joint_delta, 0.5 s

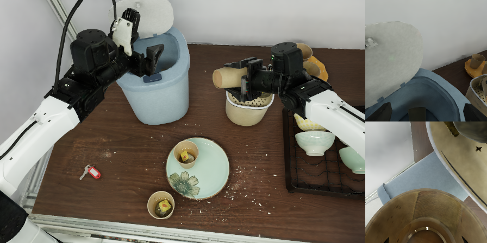R joints 26 119 94 -4 -31 108, 486 -59 199, 44 79 -42, -64 -5 -76, 64. L joints -25 101 91 -6 6 2, 498 154 329, 83 -49 -28, -51 -86 0, 80. Camera -2 7 862, 46 8 -89, 4 -100 -7

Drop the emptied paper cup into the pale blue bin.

R550442543584419126497 L342388340610394475501
